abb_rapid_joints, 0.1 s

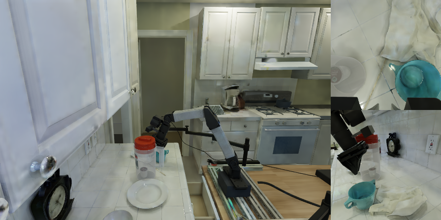R joints -19 120 106 -53 0 11, 438 -141 319, 38 -12 -92, -48 -88 -8, 21. Camera 464 861 871, -6 -96 -26, -100 6 0
MoveAbsJ [-19.0,119.9,106.3,-53.2,-0.4,10.6], vmax, fine, tool0;
g_MoveTo 21.1;

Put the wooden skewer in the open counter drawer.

MoveAbsJ [-19.3,122.5,109.7,-57.0,1.9,13.8], vmax, fine, tool0;
g_MoveTo 21.7;
